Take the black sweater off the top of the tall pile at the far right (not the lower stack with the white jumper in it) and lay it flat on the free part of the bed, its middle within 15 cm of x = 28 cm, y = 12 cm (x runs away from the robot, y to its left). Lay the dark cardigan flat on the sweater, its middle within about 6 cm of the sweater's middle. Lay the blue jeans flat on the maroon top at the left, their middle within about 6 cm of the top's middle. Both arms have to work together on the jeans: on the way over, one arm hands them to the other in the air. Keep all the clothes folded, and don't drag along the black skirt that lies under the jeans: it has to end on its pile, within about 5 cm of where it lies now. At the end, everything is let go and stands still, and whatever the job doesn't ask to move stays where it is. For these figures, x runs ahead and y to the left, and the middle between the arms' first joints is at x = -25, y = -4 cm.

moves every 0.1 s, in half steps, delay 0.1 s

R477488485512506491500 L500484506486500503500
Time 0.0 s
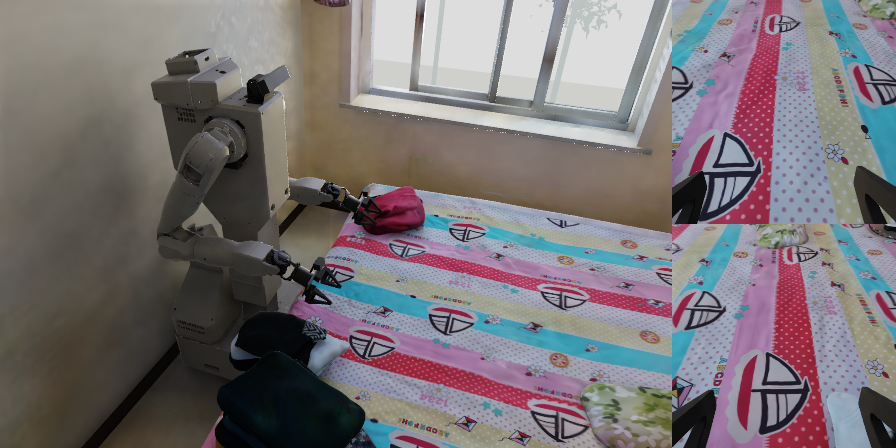C534 R502786574587536467465499406089e355774635 L546786691588537470467501406089e394775738

R452474466522512484500 L496474512472498510500
R456482473515510488500 L496478512479498507500
R454488478518510491500e467482510 L494480506479498507500e496498501
R451482475524510485500e465480510 L491478505472500510500e497498503
R460480472513508489500 L495486510482500509500
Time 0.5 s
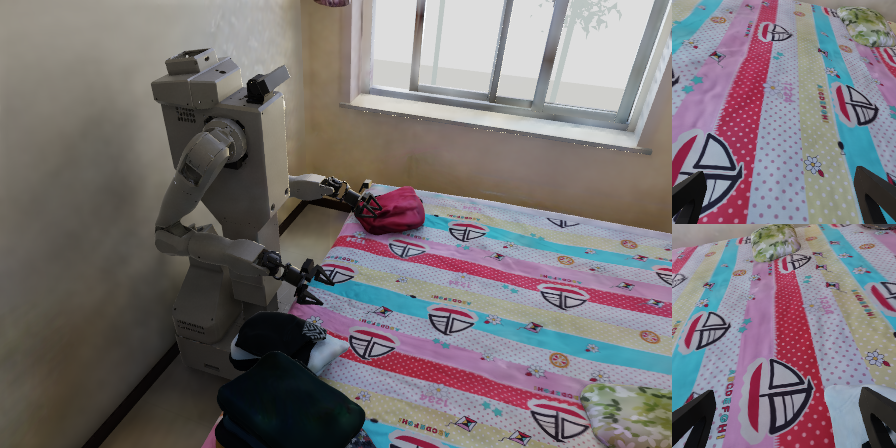C534 R494780569589531467460519410089e351771640 L546780692586535463469479407089e394775734

R454486472514510491500 L497480516483498506500
R451480475526510484500 L492476507472500510500
R459484475517510489500e471482502 L494484506479500507500e499498509
R454488472516510492500e461480493 L497478510479498507500e502498518
R450482473522508485500 L493474509474502510500
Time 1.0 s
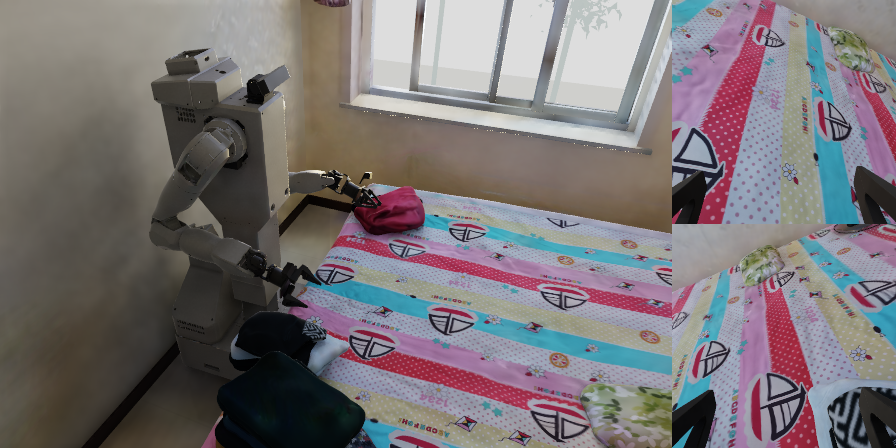C534 R484775562589526464456536418089e347768644 L546773695585532457472459413089e393775732

R455486470514510491500 L497482516483498506500
R455492476516510490500e476482509 L495482508481498507500
R450486473524510483500e470480506 L492474503470500511500e502500512
R457490471516510490500 L497480510479498507500e505498538
R454496468516510492500 L497480510483502506500
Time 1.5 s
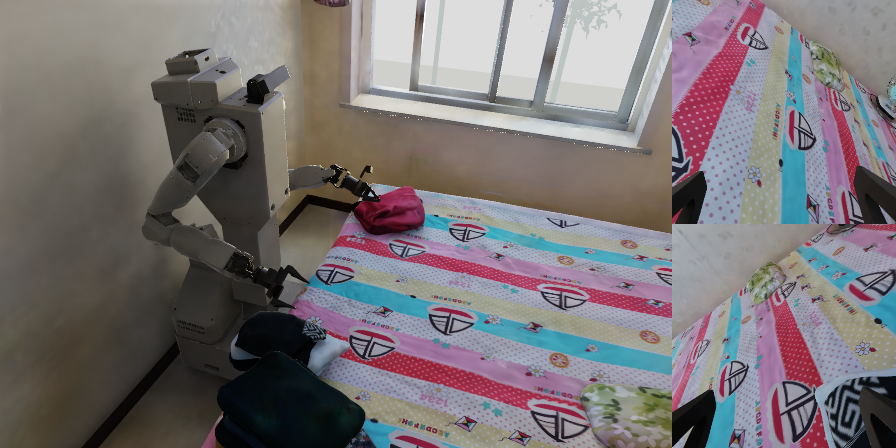C534 R473771555590522461456555429089e341764645 L545766698583527452476439425089e394775732

R450490467524512483500e483484512 L495478515476500509500
R454494468515510488500e477484502 L495484510479498507500e499496520
R452502468514510493500 L497478503479498507500e502496533
R446498462521514486500 L495474508476502509500
R456498467516512490500 L497482520485500505500
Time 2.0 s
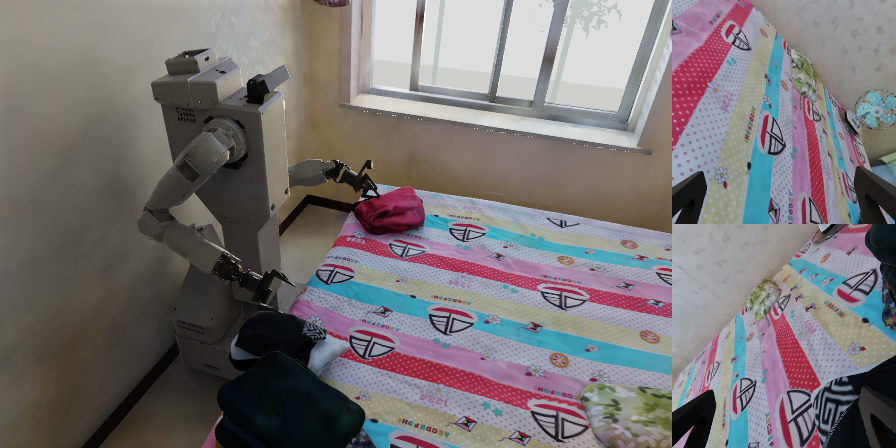C534 R463768548589517457458570442089e338761648 L545760700582521447480424438089e395775737

R455506470516512490500e484486504 L495484508481500507500e498496524
R448506462521512486500e480486499 L494476502472500510500e501494532
R450506463514512493500 L497482510481500507500
R450508463514512493500 L497482516483498506500
R448508462522514484500 L496478512474500510500e499496522
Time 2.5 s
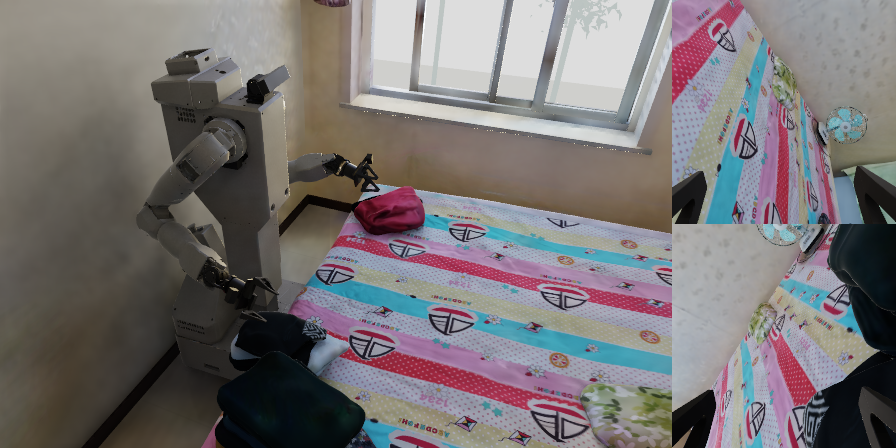C534 R452768539586515450461581457089e336760650 L545753704582516445485413453089e396775741

R453506464517512488500e491492499 L496480506477500508500e498492537
R452512462516512490500e485492495 L498478511483500506500
R449510459521512486500 L495478515477500508500
R452506460516512490500 L495480510479498506500e496496508
R450512463516512490500 L496480508479498507500e497496514
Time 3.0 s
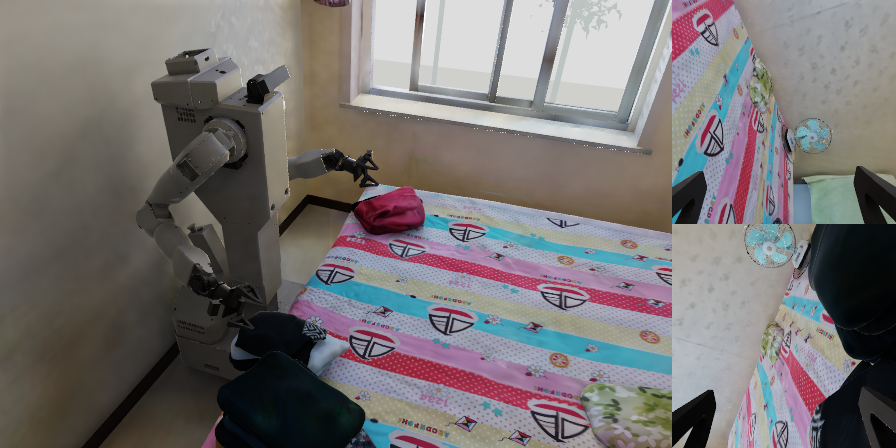C534 R441768530582512444469591474089e336759651 L544746707582508443491404474089e397775743

R448510462521512486500 L495476510476500509500
R452508462517512489500e494498494 L498480513481500507500
R453512459517512489500e495498491 L498480511479498507495
R450514456520514484500 L498472511473498508495e500500500
R454512461514512491500 L497476510479498506500e498498507
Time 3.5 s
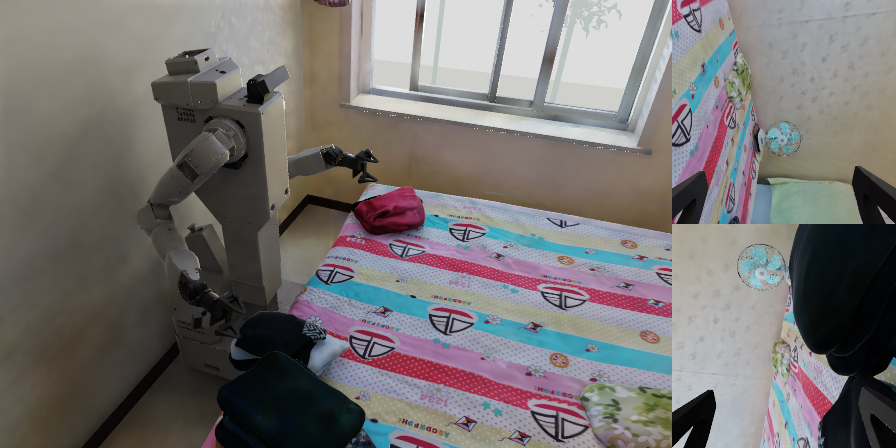C534 R431770521578512439478597492089e337760650 L544740709582502442498400495086e397775743

R465526462514510491500 L497496503494500502500
R471536462515510488500 L498506501
R474534465512510491500 L498506501
R483530472506508494500 L498506501
R492528477502506495500e495502481 L497506499
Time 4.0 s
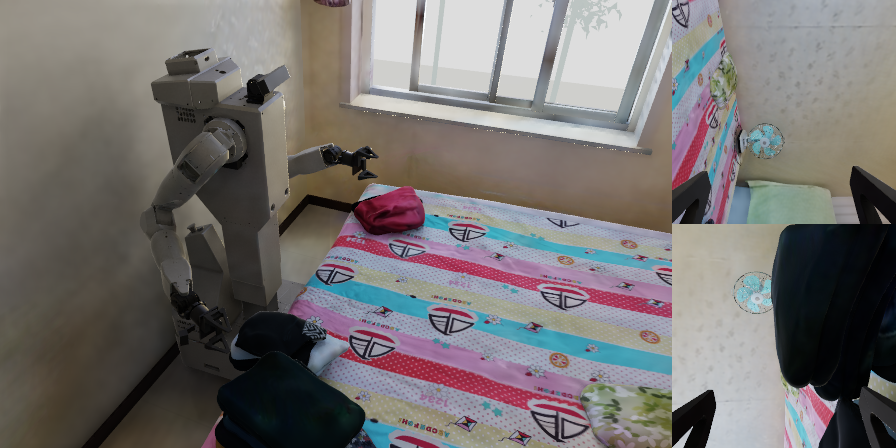C534 R423777513573513433486599504089e340762648 L544737710582498443499400501085e397775743

R494528479503504497500e492500477 L498504501e497496516
R493524481504502499500 Le500496517
R490518484
R491516486501504497500
R493514488
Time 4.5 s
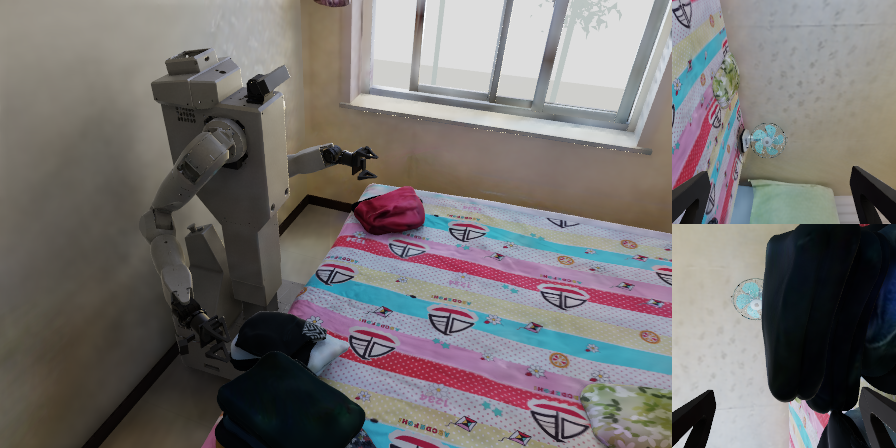C534 R423783509572513432489599507089e340764645 L543737710582499443499400500085e396774745

R494512489501504497500e491498488
R494512489e489496487
R494512489
R490508491
R491504493
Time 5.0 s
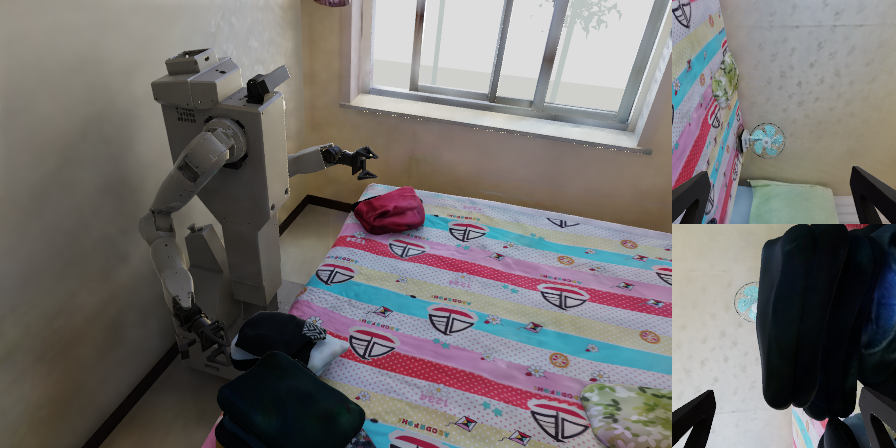C534 R423785508571512431491599508089e340764643 L543737710582499443499400500085e396774745

R492500495
R492500496
R492500496
R492500496
R495500498
R495500498
R497500497
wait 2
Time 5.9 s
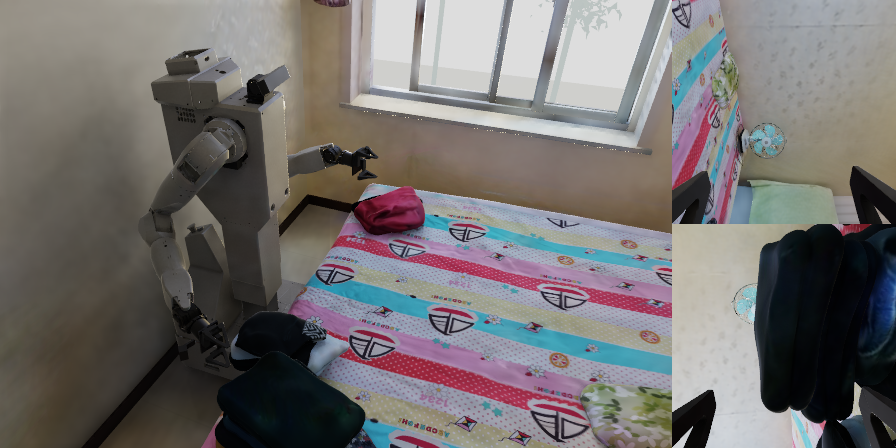C534 R423786507571512431491599508089e340764642 L543737710582499443499400500085e396774745

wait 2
R517502477502498499500
R534506452503494501500
R533502456
R539494454499494498500
R544500450502492499500
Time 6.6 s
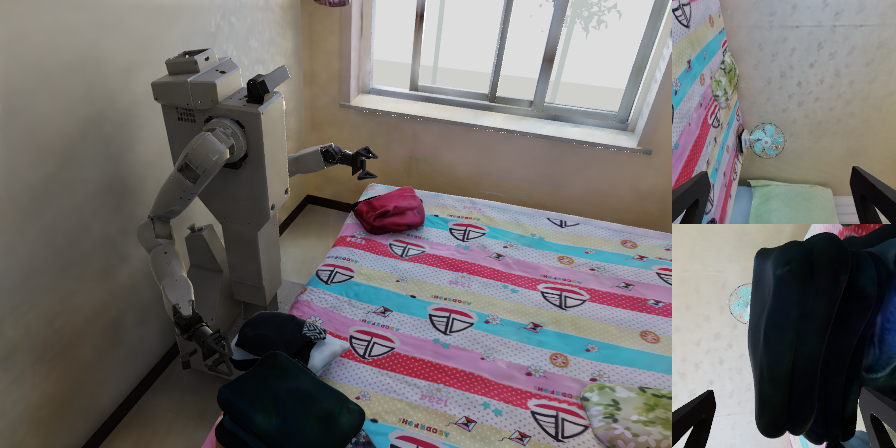C534 R427787499572513432490599509089e341767634 L543737710582499443499400500085e396774745

R529508464
R532494471
R534492477
R535502474
R539500473
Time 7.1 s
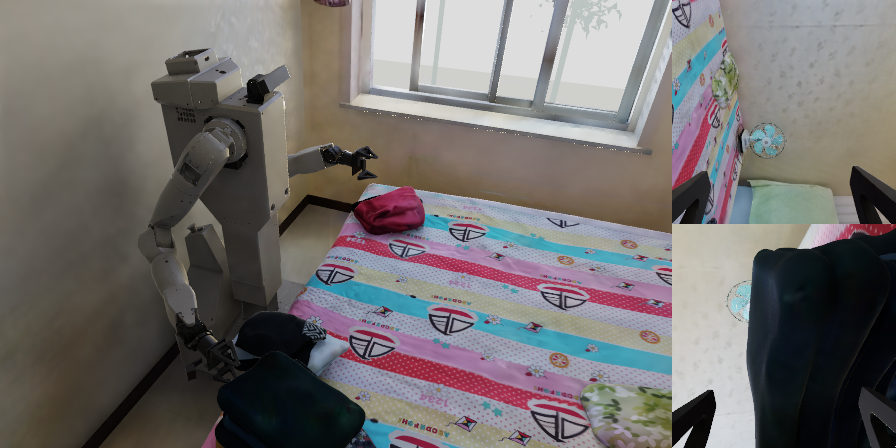C534 R433787491574514434489599509089e344770624 L543737710582499443499400500085e396774745

R525496482497500499460
R511498494498500501460
R504496501499500498460
R505490502499500496460
R507490502499498498460
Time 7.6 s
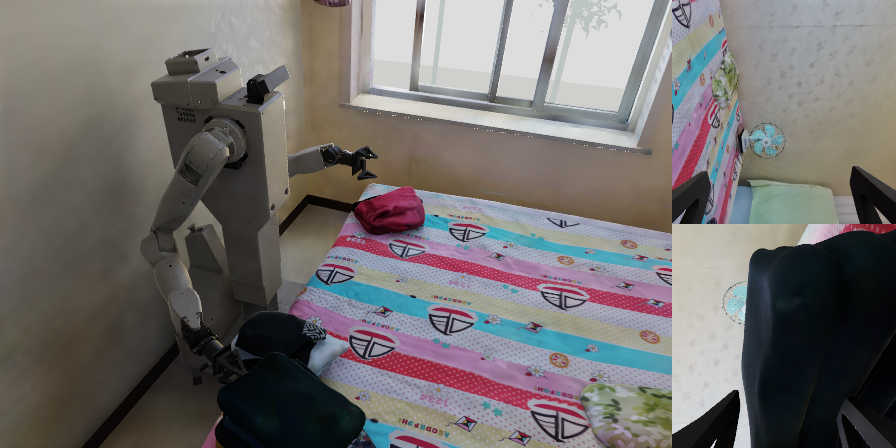C534 R437789488574515434488599510059e347771621 L543737710582499443499400500085e396774745

R507490502497498499460
R488492515493500492490
R472492529488500485490
R477494525491500488532
R486498509499500496532
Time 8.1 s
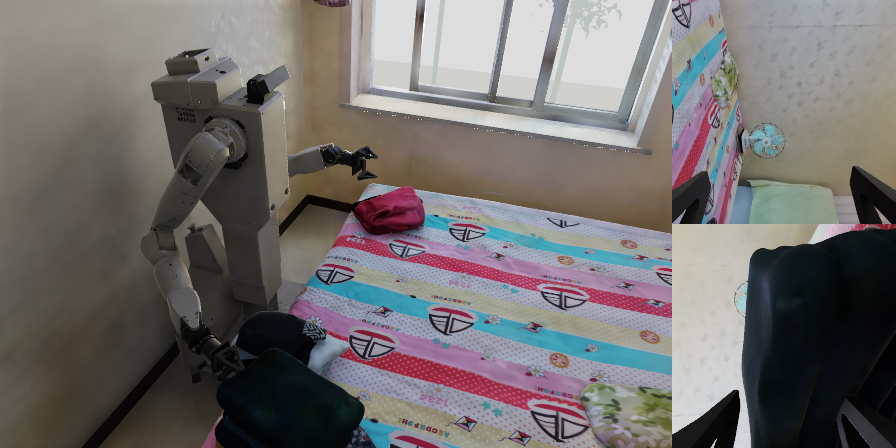C534 R434788492575509434493600506060e347771624 L543737710582499443499400500085e396774745

R499492496499500498527
R502496495500500500508
R501506497
R499506498
R500504500
R515504488
R527502475
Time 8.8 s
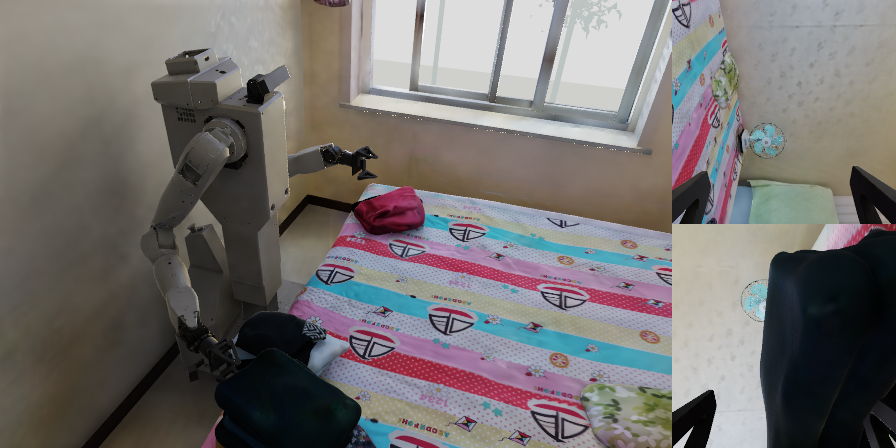C534 R434787492575507434495600504089e346771625 L543737710582499443499400500085e396774745

R520498480500500500460
R510496492498500501460
R499498498497500499460
R497498499499500498460
R498496501499500498460
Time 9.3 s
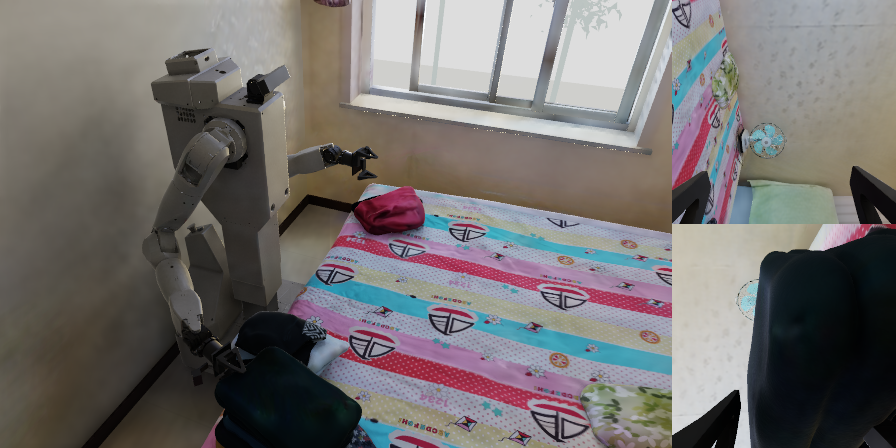C534 R437788489575508434494600505058e348772622 L543737710582499443499400500085e396774745

R500496500500500500460
R500496500500500500460
R500470500497500497490
R500442500494500494490
R500422500492500490490
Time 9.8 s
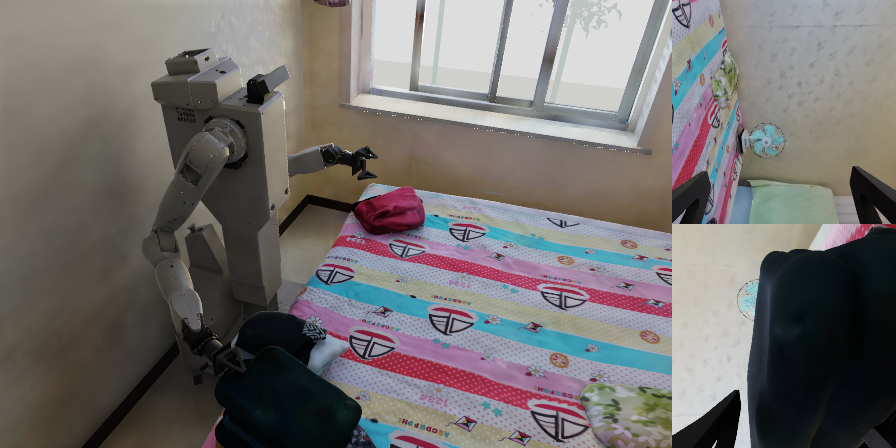C534 R437787489575508434493600505058e348772622 L543737710582499443499400500085e396774745

R499410498490500484490
R504434499491500488490
R504466499494500494490
R504486499
R502488499e510506503
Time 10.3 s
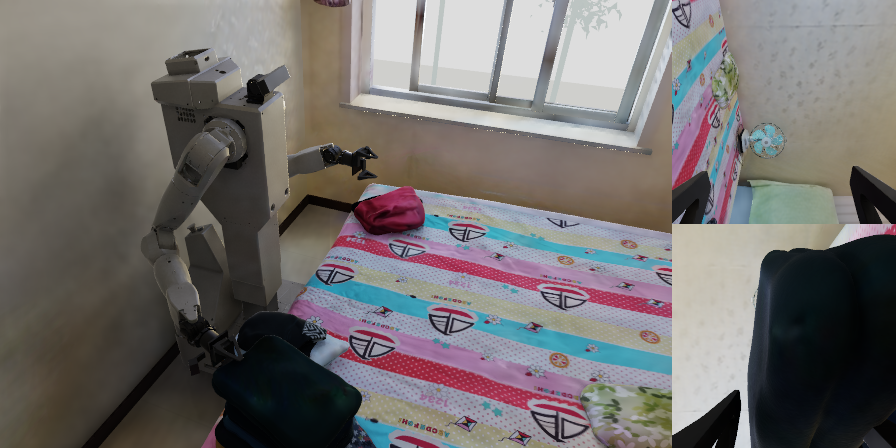C534 R436776489575503434497600501058e347771622 L543737710582499443499400500085e396774745

R502484499
R503482497498500494490
R504484499
R504486499
R501490497
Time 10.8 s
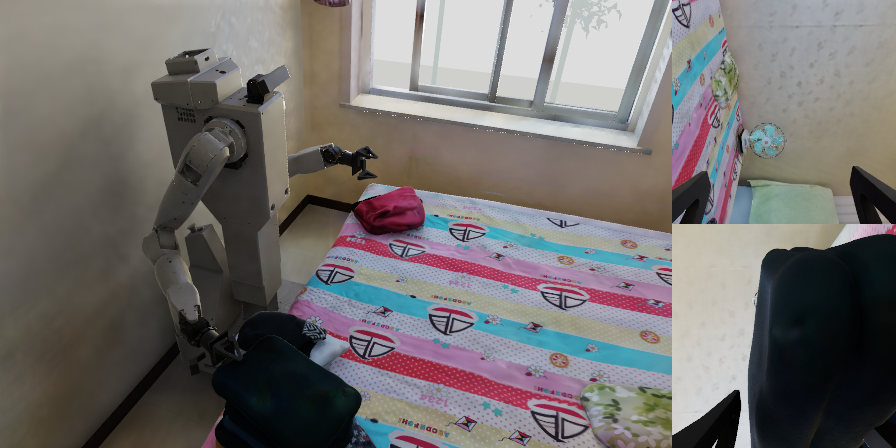C534 R436775489575502433498600501058e348772623 L543737710582499443499400500085e396774745

hold
hold
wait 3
R516500526500492500490
R534500552500486500490
R544500569500480500490
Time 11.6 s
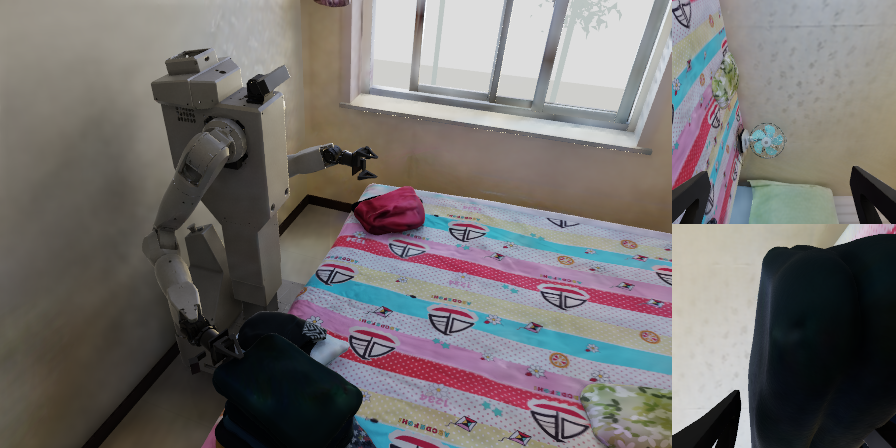C534 R438774491576501435499600500057e348772623 L543737710582499443499400500085e396774745

R530504549500486500490
R523506545501488502490
R524502549501488502490
R538500565500482500490
R530504547500486500490
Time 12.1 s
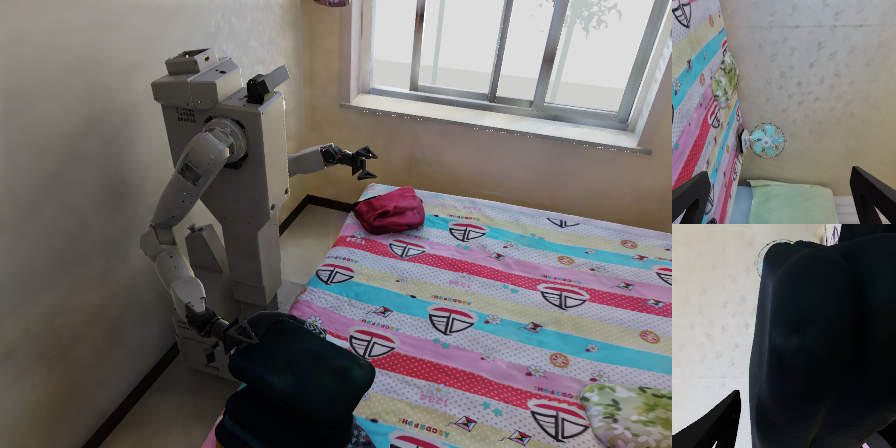C534 R447773504585501447499600500057e345770626 L543737710582499443499400500085e396774745

R527504545500488500490
R527502550501488502490
R537502565500484500490
R528504547500486500490
R527504545500486500490
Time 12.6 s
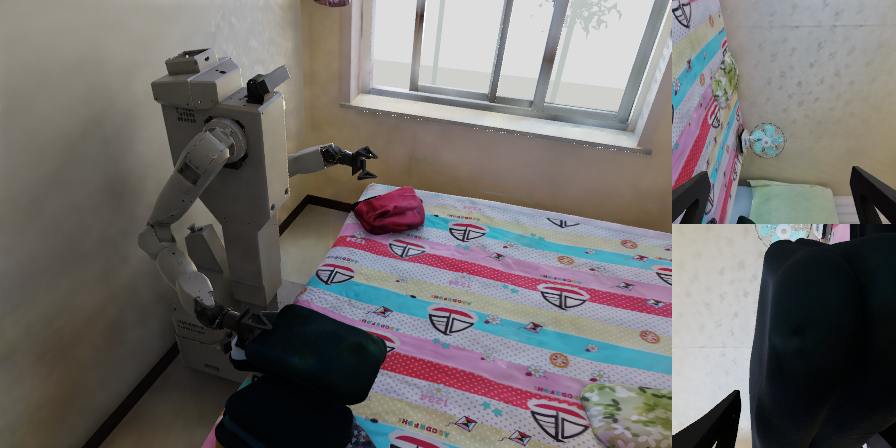C534 R456773518591500459500600500057e343769628 L543737710582499443499400500085e396774745

R529502551501486502490
R538500563501484502490
R528500547500488500490
R527502545500486500490
R529502551500486500490
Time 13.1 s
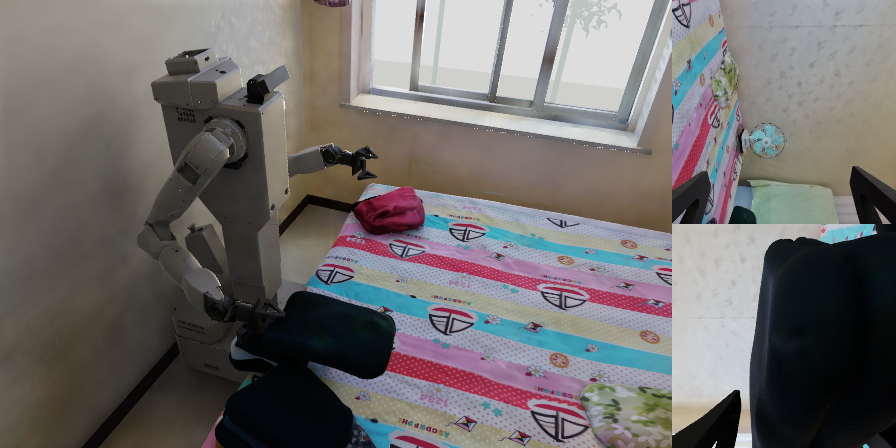C534 R464773530596500471499600500057e342768629 L543737710582499443499400500085e396774745

R538500565500482500490e501500504
R528498549502486499490
R527500545502488499490
R532500548500488500490
R541500562500482500490
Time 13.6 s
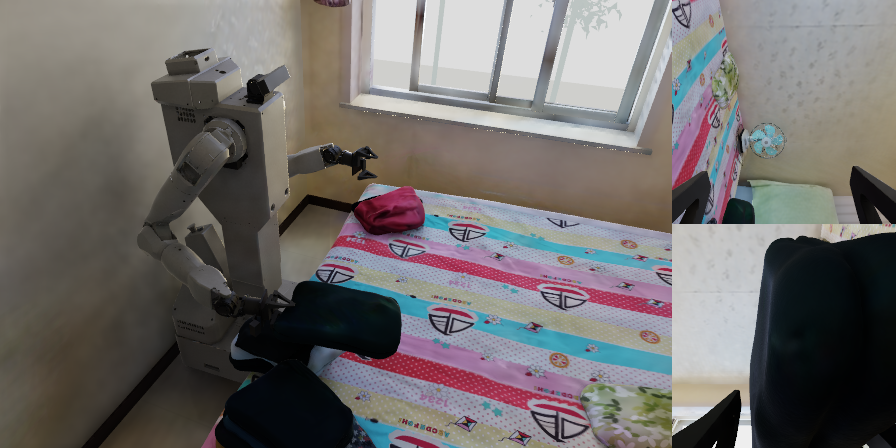C534 R470773541598501482499600499057e342768629 L543737710582499443499400500085e396774745

R532498548502486499490
R528498543500488500490
R532502546500486500490e491496476
R541506562500482500490e490496465
R530502547500486500490
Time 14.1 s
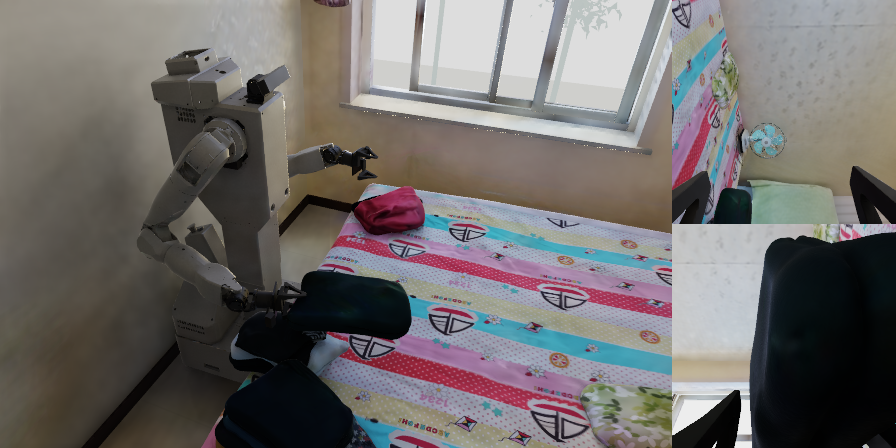C534 R479773555600501496499600499057e342768627 L543737710582499443499400500085e396774745

R525504540500488500490
R533506545500486500490
R544510563500482500490e504502464
R531506544502486499490e495498463
R526508535500490500490
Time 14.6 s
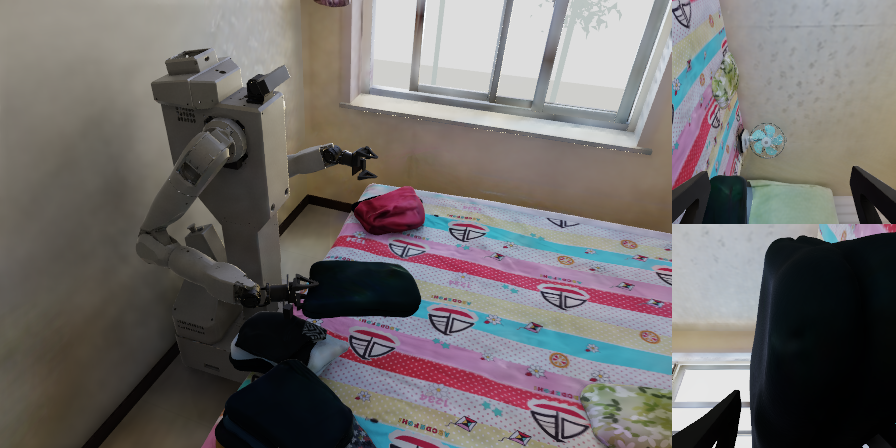C534 R488775569599501510499600499057e342768621 L543737710582499443499400500085e396774745

R533512537500490500490
R545516558501486502490
R532508546502488499490e509504473
R530510536500492500490e508502469
R534518536500492500490
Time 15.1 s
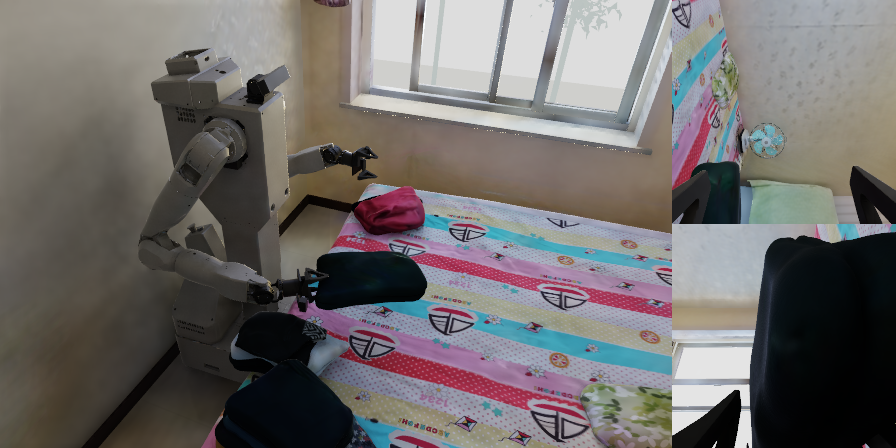C534 R496777579598501521499600499057e345770615 L543737710582499443499400500085e396774745

R544524552501488502490
R531514544503490501490
R529512538500492500490
R536520540500492500490e525510480
R547528553501490502490e534514477
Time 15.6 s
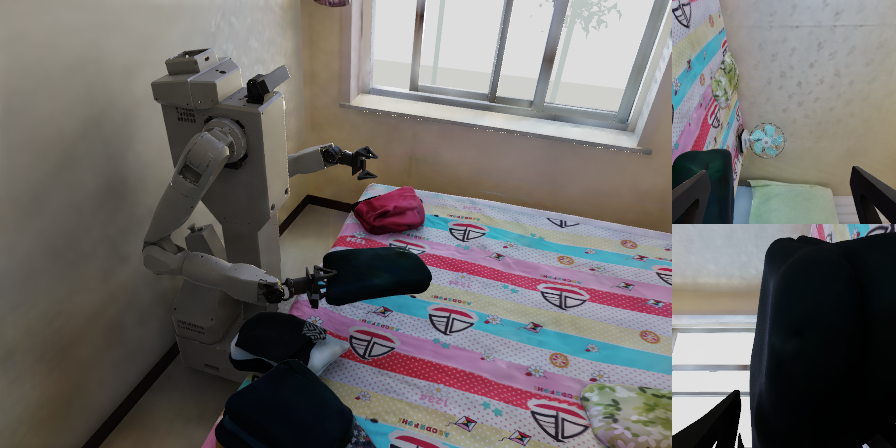C534 R503781589596502528499600498057e350772611 L543737710582499443499400500085e396774745

R530516542500490500490
R531514531500492500490
R539520537500492500490
R548530555500488500490
R533516543502490499490
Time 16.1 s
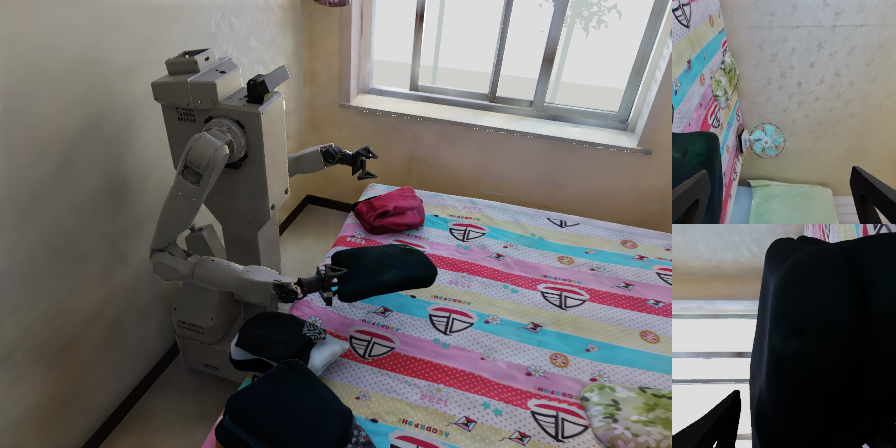C534 R512787599593503537498600497057e357775607 L543737710582499443499400500085e396774745

R533514537502492499490e531510485
R539520543500490500490e537510480
R547528553501488502490
R533516537500492500490
R533514537502492499490
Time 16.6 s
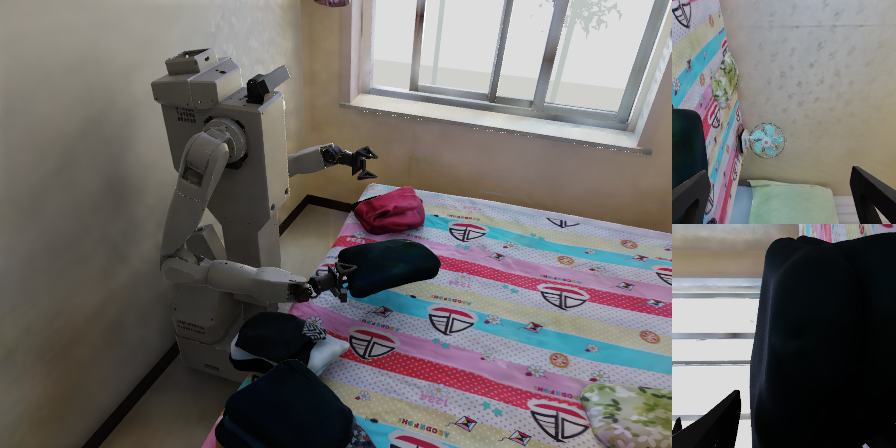C534 R521792611589504546497600497057e366778604 L543737710582499443499400500085e396774745

R539520548502490499490
R548526555501488502490e555512487
R533514545502492499490e537506484
R533510539502492499490
R541520536500490500490
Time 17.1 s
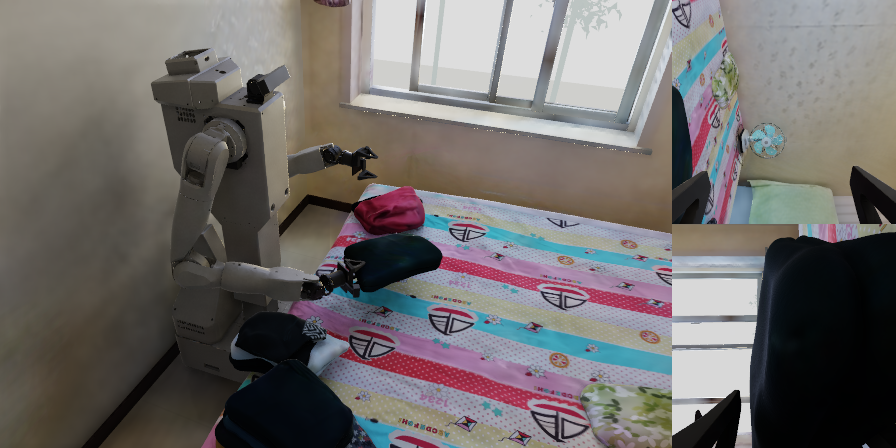C534 R529797623584503554497600498057e376780603 L543737710582499443499400500085e396774745

R549532548499488503490
R546534556501488502490
R542534557503488501490e558506496
R529528538501492502490e542502487
R521534518497498503490
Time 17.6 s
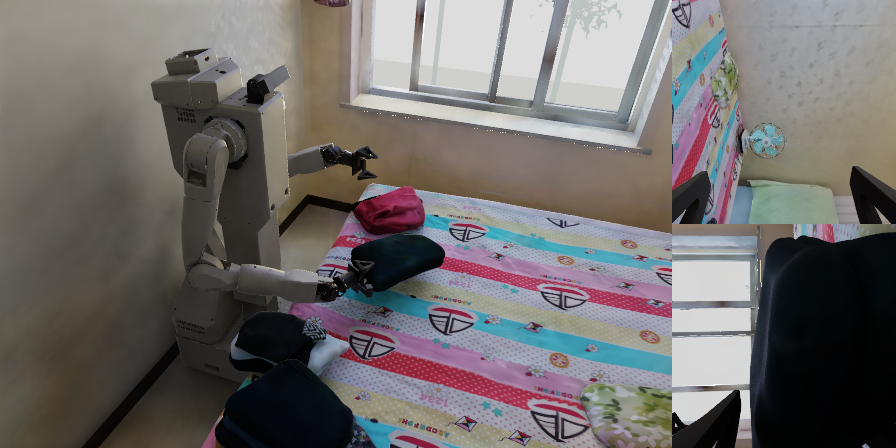C534 R538806633578506562496600496057e388782602 L543737710582499443499400500085e396774745

R517536505497502503490
R515542507496502506490
R507524512
R504516518
R505516515500500500490e509500495
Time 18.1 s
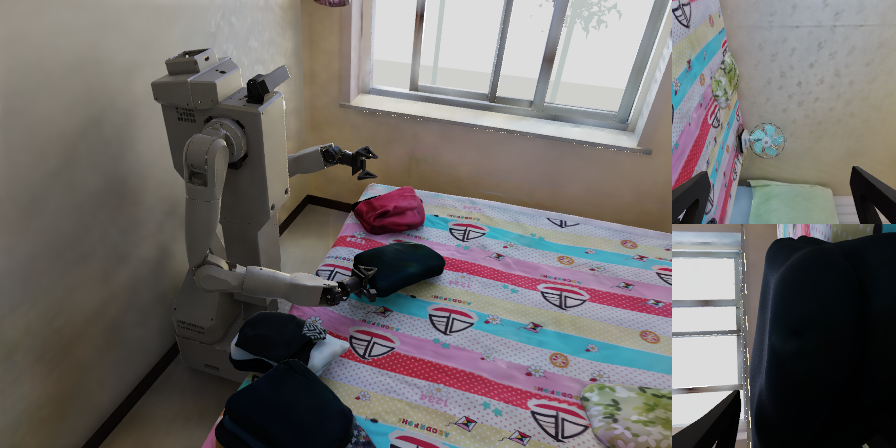C534 R540814634578511562492599493057e392782600 L543737710582499443499400500085e396774745

R507520512e510500492
R508516504499502503490
R505514502
R504512505501500502490
R505512509
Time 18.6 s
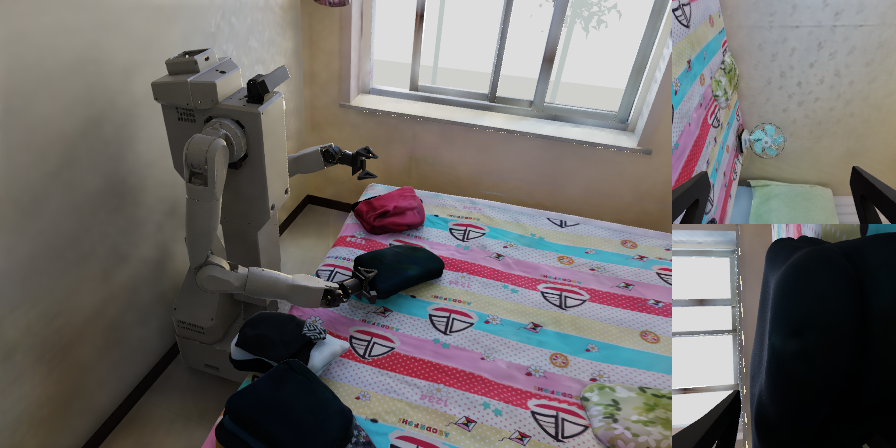C534 R541818635578512562491599491057e394782599 L543737710582499443499400500085e396774745

R504510511
R504506511
R502504512
R502502512
R502502512
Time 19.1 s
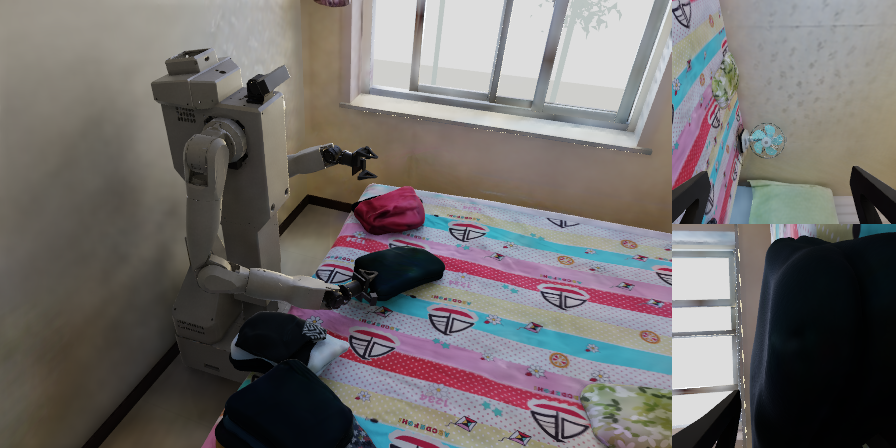C534 R541820635578512562491599492057e395782599 L543737710582499443499400500085e396774745

R502502510
R503500508
hold
hold
hold
R501506502495500508514
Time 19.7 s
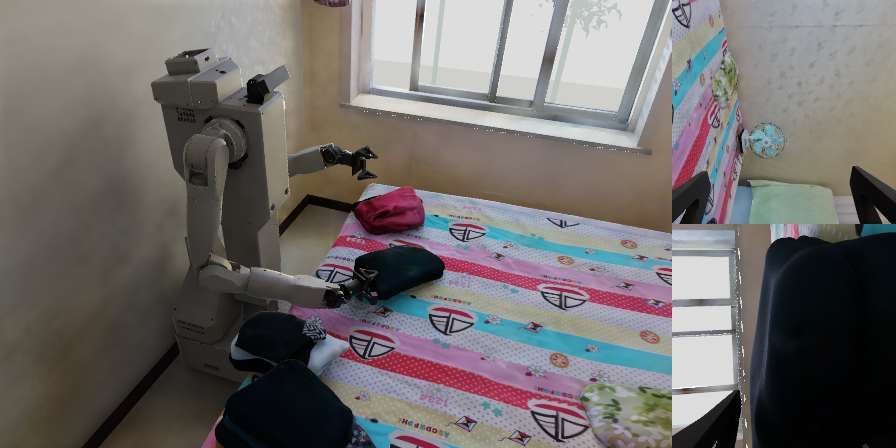C534 R541820636578512562491599492057e395782600 L543737710582499443499400500085e396774745

R503512503490500512510
R506518504485500516518
R504524505485500516510
R502522506486500516515
R502520506486500516510
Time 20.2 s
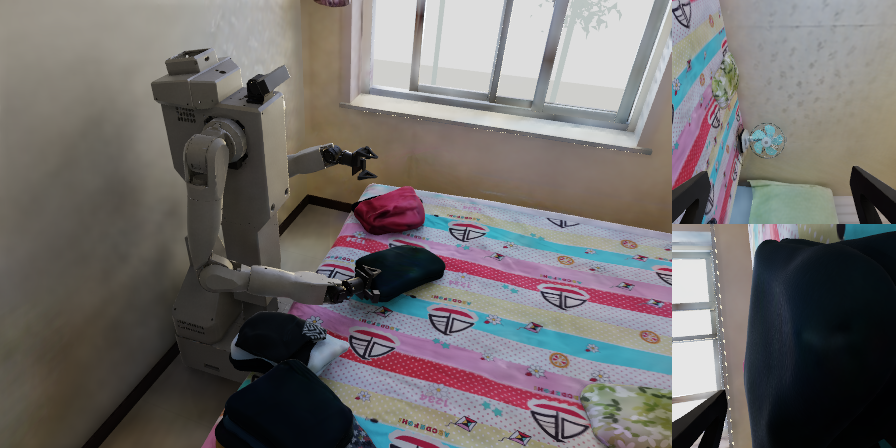C534 R543821637576524560481597485077e396782600 L543737710582499443499400500085e396774745

R479514484491500512506
R455508465496500506500
R439510454
R429528445494498506500
R436496453495504504500e435486466
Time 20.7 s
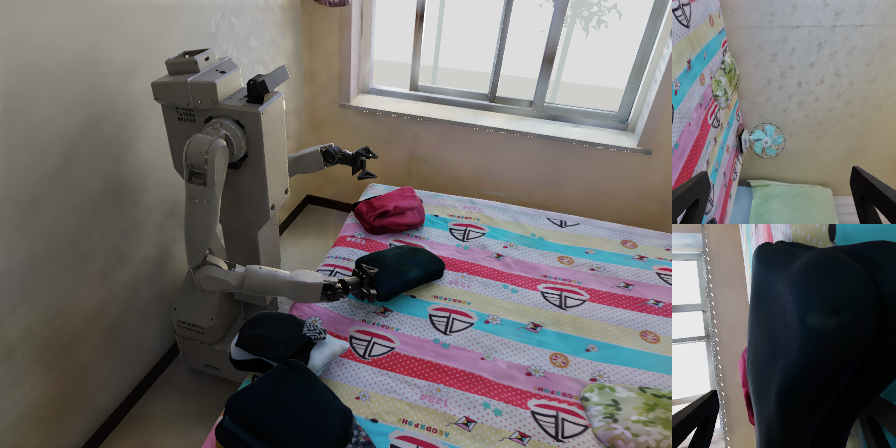C534 R538820632576528559478596483085e391781598 L543737710582499443499400500085e396774745

R450458461498510501500
R459432468499512498500
R459432475498514501500
R457432475498514501500
R457432475501514502500
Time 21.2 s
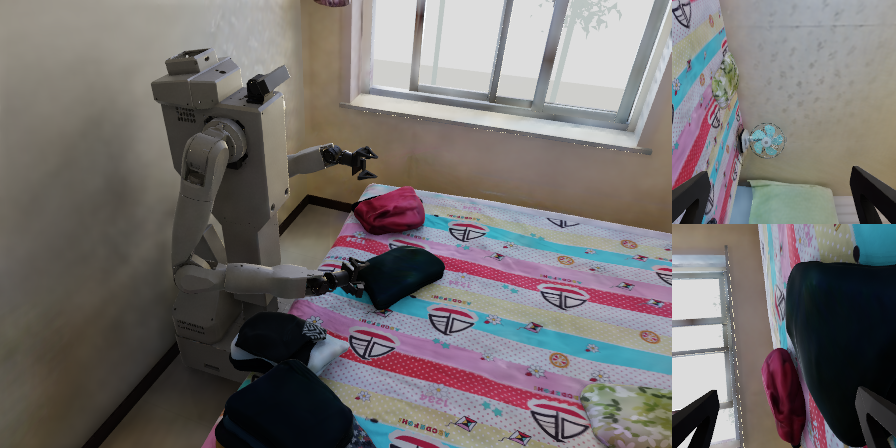C534 R529801624583522552482598488085e377779595 L543737710582499443499400500085e396774745

R460432472499514503500e445490524
R461428474498514501500e450492527
R473466489499508503500
R484508504
R492534501496500508500
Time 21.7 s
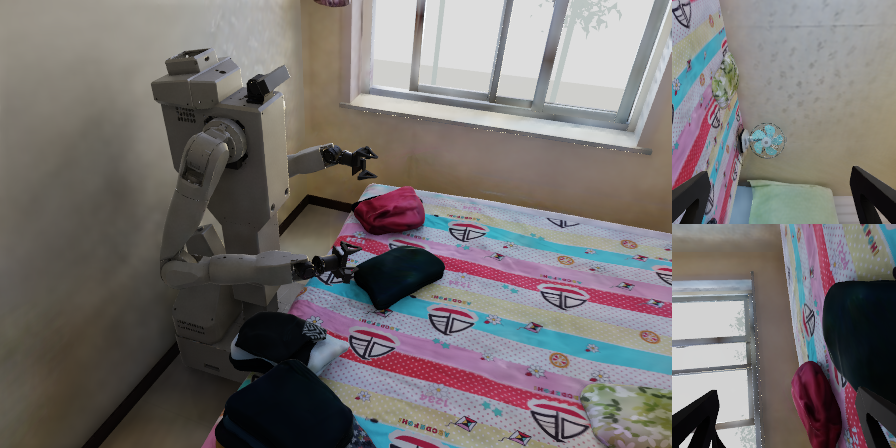C534 R523781618589517543485599493085e366777599 L543737710582499443499400500085e396774745

R492528496496500508500
R493526498495500508500
R493524498494500506500
R495516498
R496512499
